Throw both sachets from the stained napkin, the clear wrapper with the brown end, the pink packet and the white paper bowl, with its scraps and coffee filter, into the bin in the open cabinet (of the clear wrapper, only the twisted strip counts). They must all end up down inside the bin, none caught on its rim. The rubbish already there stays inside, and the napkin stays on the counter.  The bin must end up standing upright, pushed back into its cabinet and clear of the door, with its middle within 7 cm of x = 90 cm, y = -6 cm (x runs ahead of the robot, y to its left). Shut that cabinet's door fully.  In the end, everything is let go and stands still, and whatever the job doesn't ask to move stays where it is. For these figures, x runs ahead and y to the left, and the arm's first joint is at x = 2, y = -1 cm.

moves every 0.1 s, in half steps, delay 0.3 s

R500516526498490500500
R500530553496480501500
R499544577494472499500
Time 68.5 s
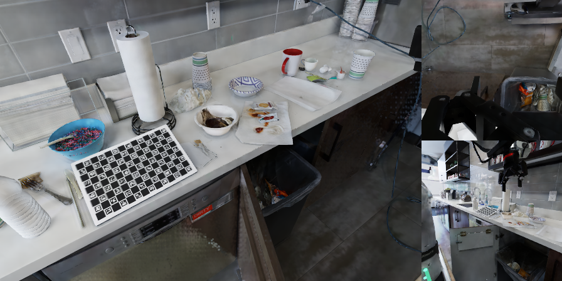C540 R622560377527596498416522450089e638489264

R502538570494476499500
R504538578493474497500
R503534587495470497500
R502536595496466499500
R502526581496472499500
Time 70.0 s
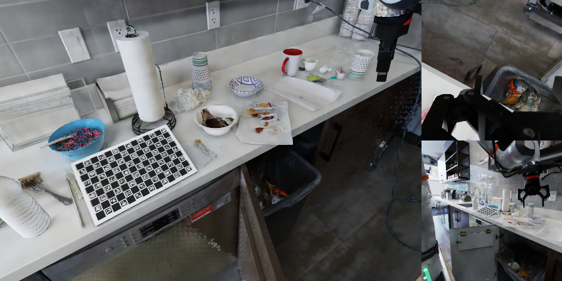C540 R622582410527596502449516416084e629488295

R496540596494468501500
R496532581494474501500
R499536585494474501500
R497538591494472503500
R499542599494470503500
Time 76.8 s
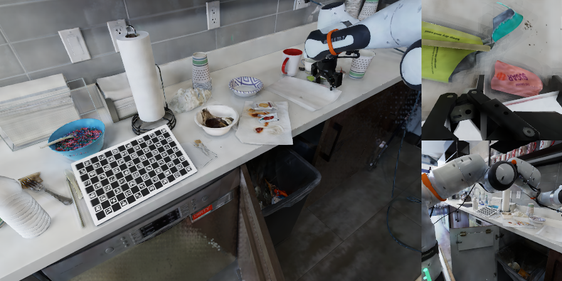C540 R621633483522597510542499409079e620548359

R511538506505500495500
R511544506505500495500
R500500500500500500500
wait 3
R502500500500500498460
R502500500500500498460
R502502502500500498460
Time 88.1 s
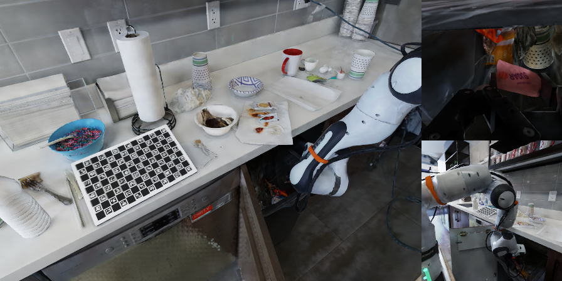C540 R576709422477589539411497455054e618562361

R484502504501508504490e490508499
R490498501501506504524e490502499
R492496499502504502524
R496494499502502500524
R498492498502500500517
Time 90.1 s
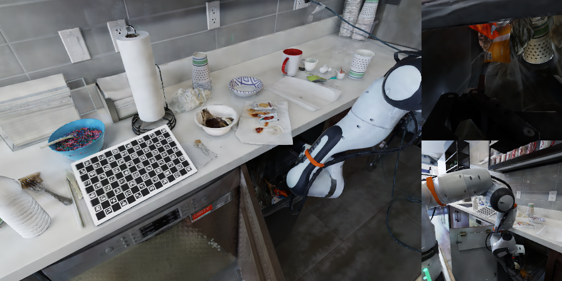C540 R573710423476588541409494459077e616565361

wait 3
R518468471497494494500
R536436442492486489500
R547396424489480483500
R552366415489474481500
R548346418487472480500
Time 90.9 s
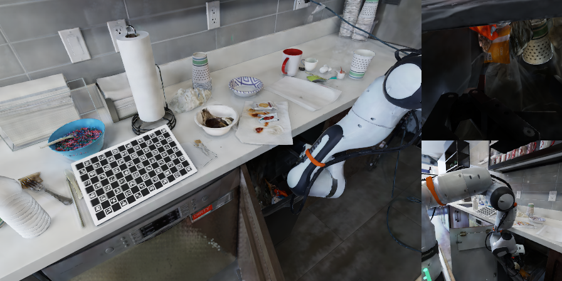C540 R574709422477589540409495459077e616561360

R544340417485470480500
R539334423483468480500
R536332428483466480500
R529330439485466480500
R524328446485464480500
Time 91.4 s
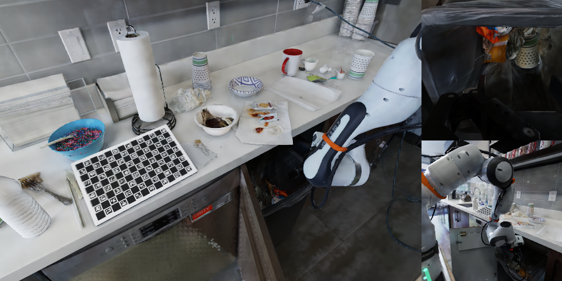C540 R581687411481592533415501448077e617536353

R514328457487464482493
R505326469487462484493
R496328484487460484489
R490330498490460485495
R472338518490458485491
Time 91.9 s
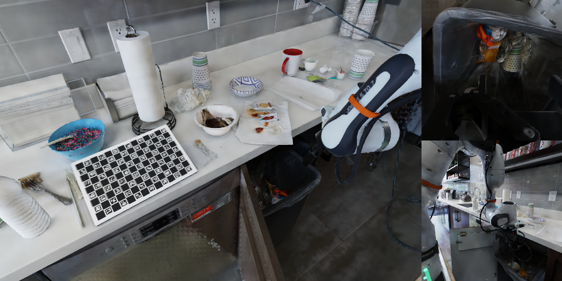C540 R585658403485596522425504433073e619507332

R457346539490458487495
R433366567490456489490
R418386589490454489495
R413424596491458491491
R414456598489462494495
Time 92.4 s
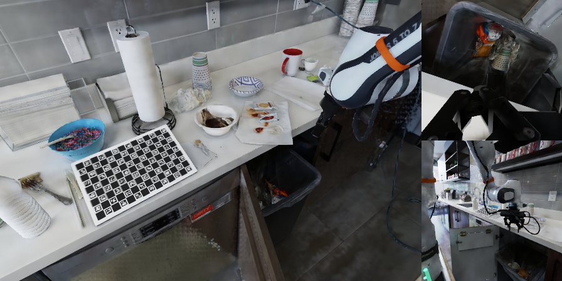C540 R583627404491599513441505419059e621493311

R415482598489464496495
R431500581490470498500
R432508585492470499500
R428510588492470499500
R421510593491468497500
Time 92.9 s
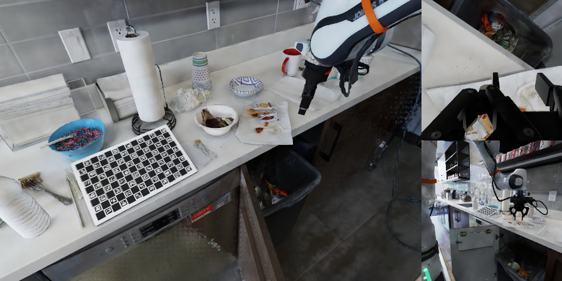C540 R571612417496600508458506409049e619495314

R429508579492472499500
R425516582492470499500
R426520586492468499500
R423524590492468499500
R429522579492472501500
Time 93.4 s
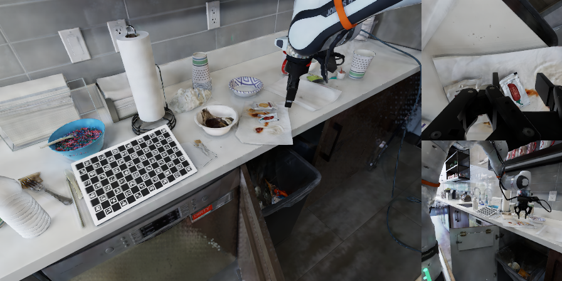C540 R563613429498600505471504405049e615503327

R434526575492474501500
R443524567494474501500
R449522562494476503500
R451520554494478503500
R456518547494482503500
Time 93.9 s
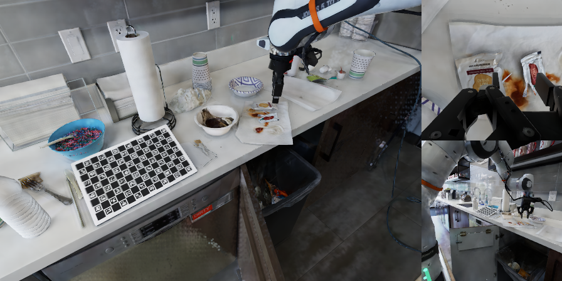C540 R554615440501600502483502401049e610514338

R462518540495484505500
R465516536497484505500
R471516533497484505500
R472514530494484503500
R472514528494486503500
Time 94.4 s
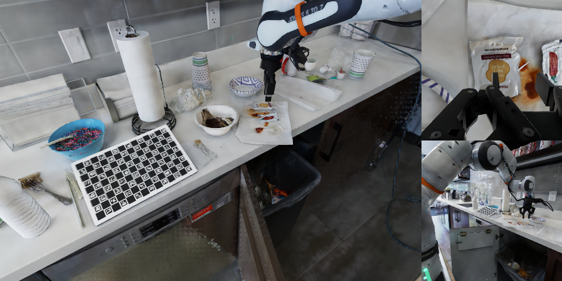C540 R549617446502600502491502400049e606523344

R473512524495488505500
R477512522497488505500
R482512517497490505500
R486510512497490505500
R485508510497490505500
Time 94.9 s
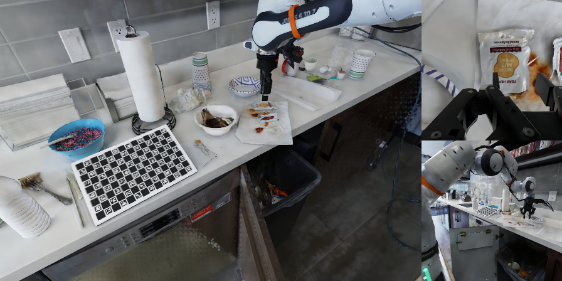C540 R546618449503600501494501400049e604528346

R487508508497490505500
R487506510497494505500
R490500512499496504500
R494494511
R497492509
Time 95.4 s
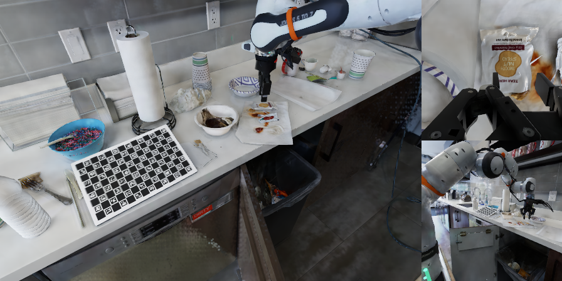C540 R545620450502600500497500400049e603530347

R498492502
R502496500
hold
R501500496
R501500496
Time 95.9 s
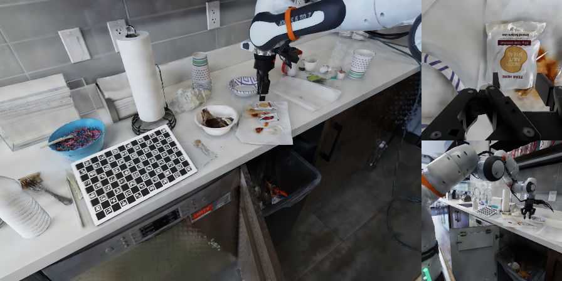C540 R544620452501600500499500400049e603533349

R499502496
R501502496
R501502496
R501502496
R501502496
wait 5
R500496500
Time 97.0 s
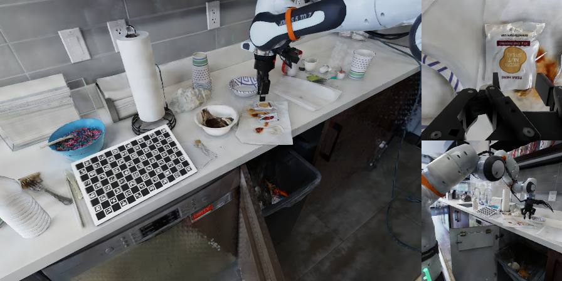C540 R544620451501600499499499400049e603533349

R504526501
R509554503
R509556505
R505556509
R502550514
R498538514
R498530514
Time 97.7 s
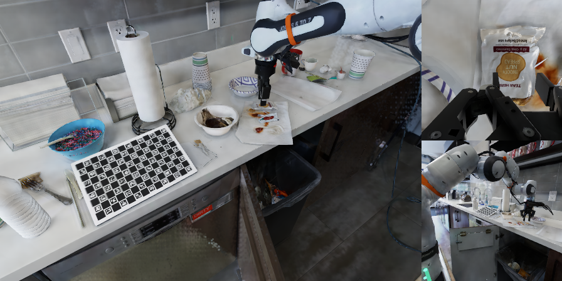C540 R546626450501600498499498400049e604533349

R498520516
R498516516
R498514516504500501460
R500514516504500501460
R500514514504500501460
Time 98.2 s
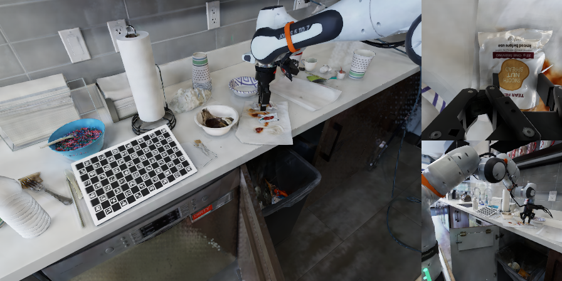C540 R546630450501600498498498400049e604535350

R499516508502500500464
R499516504502500498473
R501518504502500498483
R499518504502500498488
R499518504502500498488
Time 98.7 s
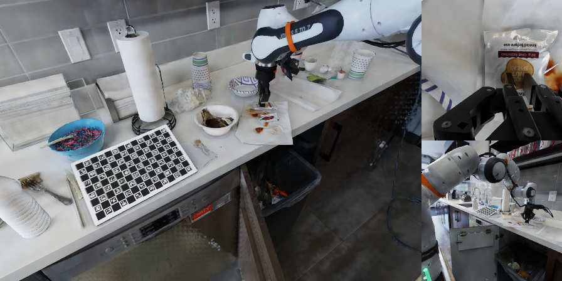C540 R546630451500600499498499400015e604535350

R499516504502500498489
R499516504
R499516504502500498491
R499516504502500498492
R499516504502500498492
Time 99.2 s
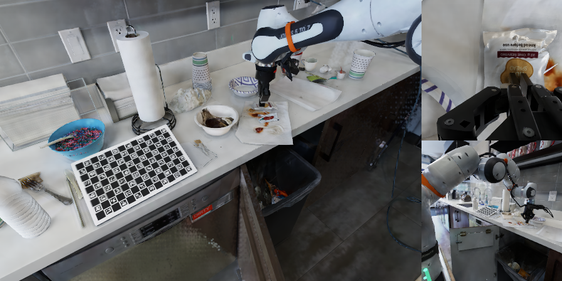C540 R546630451500600499498499400009e604534350

R499516504
R499516504
R499516504
R499516504
R500488502
R502458502
R510426486
R518392473
R520402471
R520426469
R514458474
R511480476
R507488481
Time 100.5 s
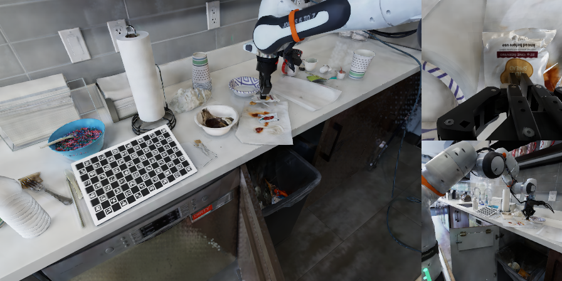C540 R546620451500600502499502400010e605530348

R506486485
R504482487
R502482490
R499486492
R497494496
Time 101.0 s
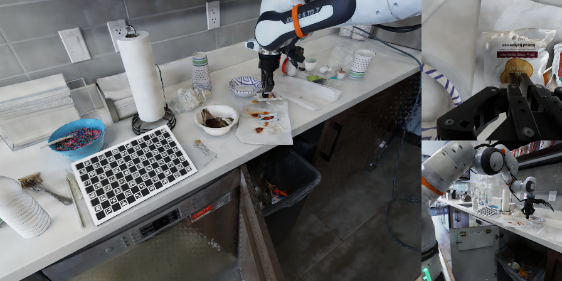C540 R548618449501600501499501400010e606526346

hold
R498506500
R498506502
R499504504
R499502504
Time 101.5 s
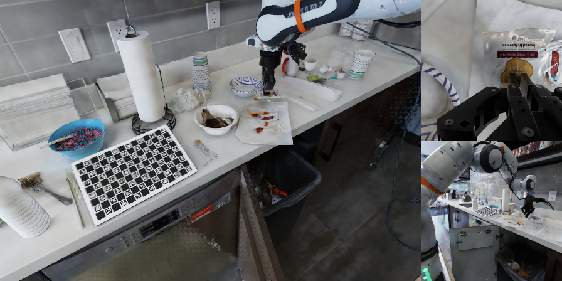C540 R548615447501600500498500400010e606525345

R497502505
R497502505
R497502505
R497502505
R497502505
R497502505
R497502505
R499502504
R499502504
R499500504
R499500506
R497500507
R515494482500510502490
R532490455502520502490
R548484430502528502490
R548482428500522500490
R556478415500524500490
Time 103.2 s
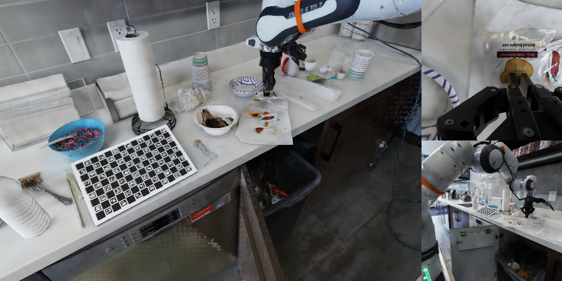C540 R548616447500600500496500400010e607524345

R562478404502528502490
R569480395504532501490
R563484408502524500490
R566486403504524499490
R568490401504528501490
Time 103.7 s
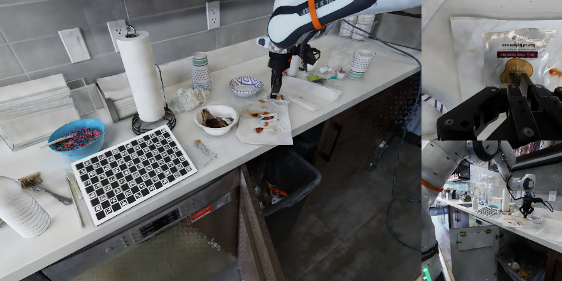C540 R554615439497600501480500402010e611514338

R575494394504532501490
R566494411504524499490
R570496411504524501490
R569502409507528503490
R576506402507532503490
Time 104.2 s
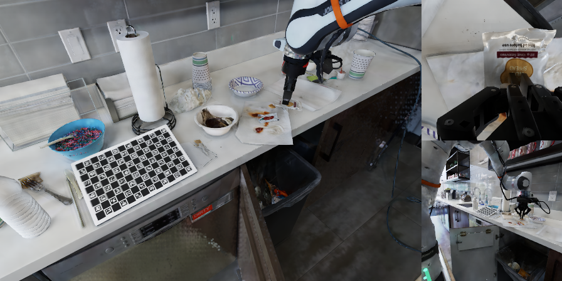C540 R562614427496600502464501407010e616503327

R567504417506524501490
R567512417507524503490
R567522417507528505490
R572534412507532505490
R562526428507524503490
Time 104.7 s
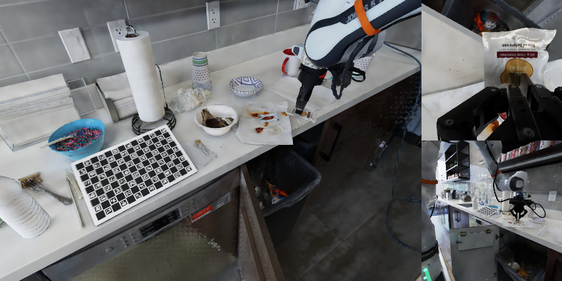C540 R570616415494600505450501414010e619496316

R556538439507524503490
R549550448509526505490
R549568448509530507490
R542552457505522505490
R534562471505524505490
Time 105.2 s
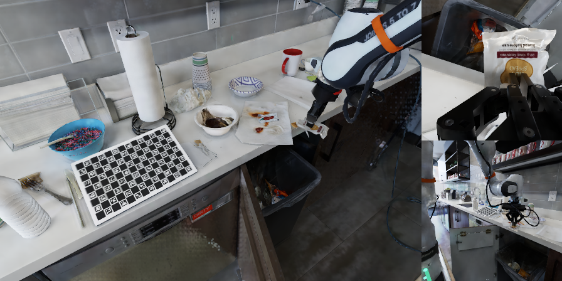C540 R578623405491599509437501423010e621493309

R526570486505526507490
R521586493507528509490
R519570493505522505490
R514576500503522506490
R509576509503524508490
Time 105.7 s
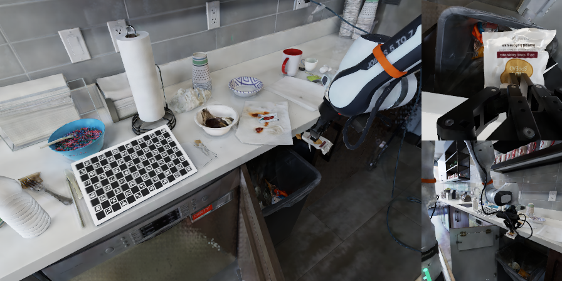C540 R581635401487598515425501434010e621494312

R504584514505528509490
R502568512505522507490
R497572519503522510490
R490574526504522512490
R487582532506526513490
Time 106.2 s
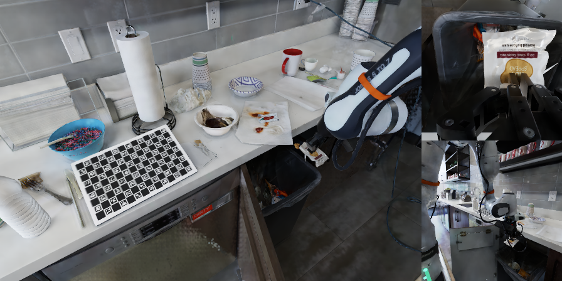C540 R583649402485597520416498446010e619501325

R490566526503520510490
R490572528504520512490
R487574532504522514490
R484582539506526515490
R488566530504520512490
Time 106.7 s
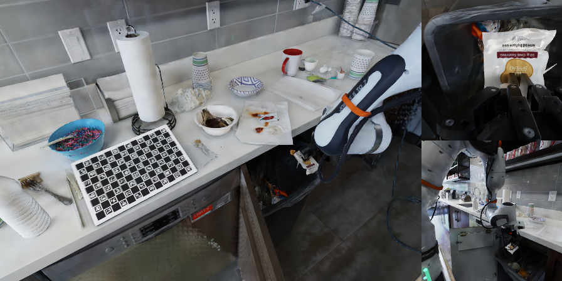C540 R581663406482595525409493458010e619512338

R487570532504520512490
R483572537504522514490
R480580543505526518490
R487564534504520514490
R487570534504520514490
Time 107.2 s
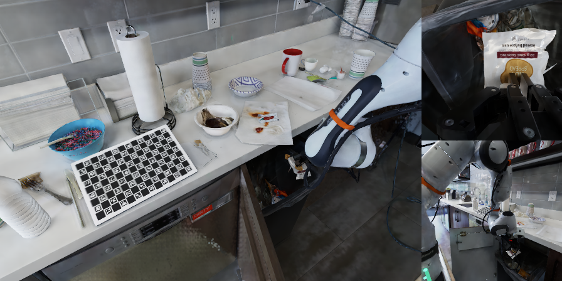C540 R578675411478593530405487470010e620525349

R484574539504522516490
R480576541505522518490
R483564533504518514490
R486560528504516514490
R487552524504514512490
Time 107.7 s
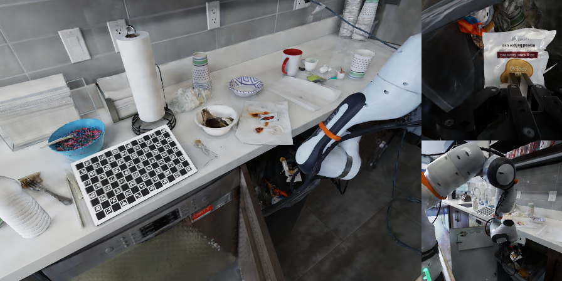C540 R574688418474590535404478484010e623541357

R489546522504510512490
R490540518503508510490
R492532515503506508490
R492526511503504508490
R491520509505502505490
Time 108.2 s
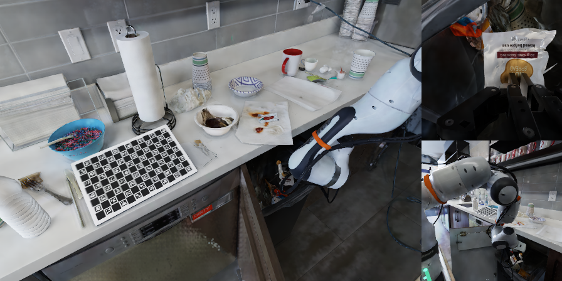C540 R572698422471587539404471495010e625555361

R491518507505502505490e500528502
R493518505503502506490
R494520503
R500516502
R504510501502498500540
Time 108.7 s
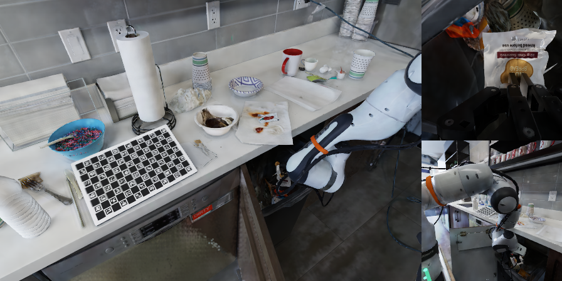C540 R571703425469586541406466500010e627562362

R504504499504498499540
R504502497504496497539
R503502495502496498531
R503502493502494498522
R503502493502496498513
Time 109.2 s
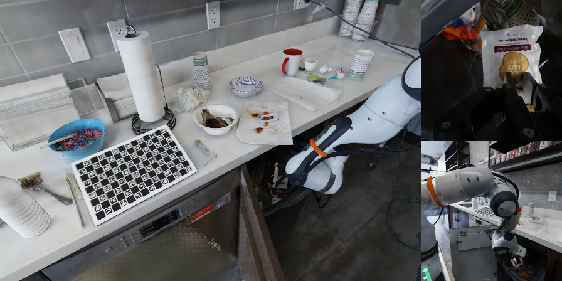C540 R570705426469585542406465502024e627565362

R505502493
R503500493
R501498494
R499498494
R497498496
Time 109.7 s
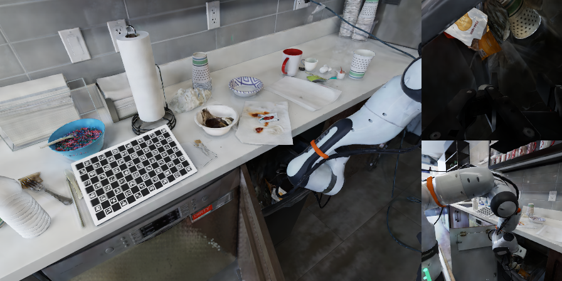C540 R570705426468585543406465500051e627565362

R499496496
R500496498
R500496500
R502496500
R502496500
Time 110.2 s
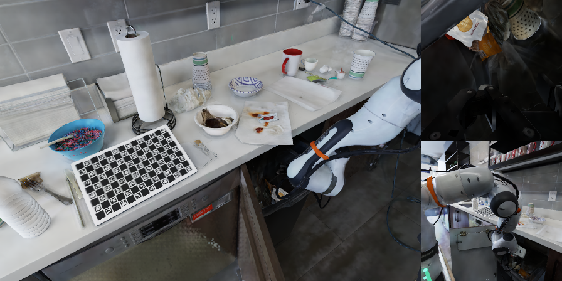C540 R570706425468585543406465499051e627566362

R502496500
hold
hold
hold
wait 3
R503478477499486492500
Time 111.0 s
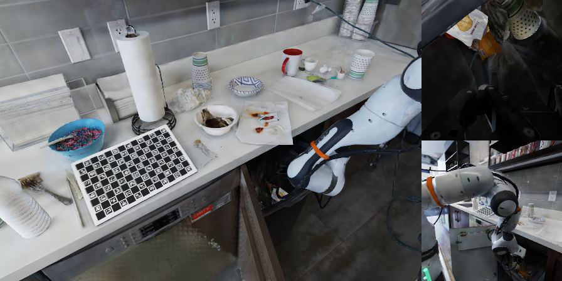C540 R570705425469585543406465499051e626564362

R508454456500472484500
R509432436499460478500
R509416426496454474500
R512408417494450473500
R514404415494448471500
R513400413494446471500
R513398413492446471500
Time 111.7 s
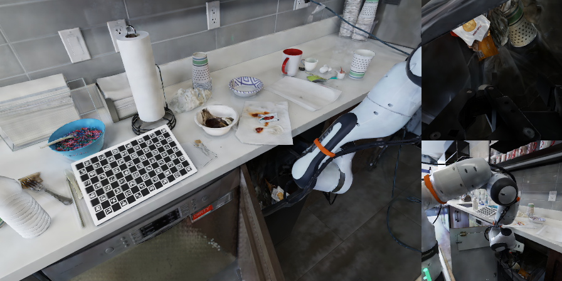C540 R571697418470587539405475484051e623553360

R512394415492446473500
R512392419492444473500
R511388424492444475500
R509384428492444475500
R506380434492444475500
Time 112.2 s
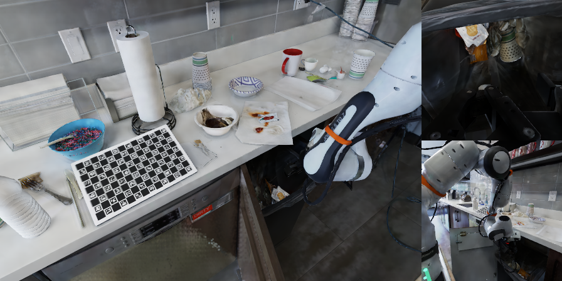C540 R572680405475593528410489458051e617528350

R503376439492442475500
R498370448492442477500
R497368456492442477500
R492364471493440479500
R485364484493440481500
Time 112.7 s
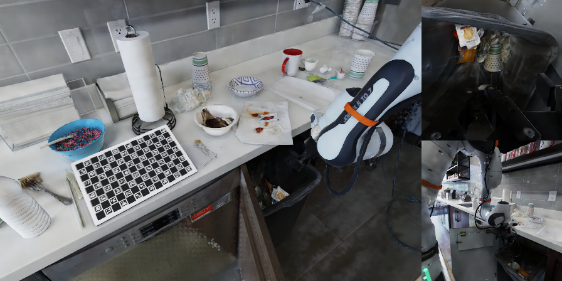C540 R572659394482597517426498433051e616507331

R479366507493440483506
R472370528494440485506
R456384559494440487506
R447398581492438487500
R443428593492442489500
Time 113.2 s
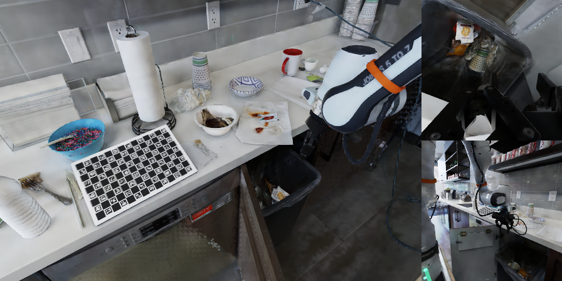C540 R570635390490599509451503413054e619494311

R442452602491448491500
R442476602491452495500
R441498604490454498500
R439510608490454498500
R439514604491456497500
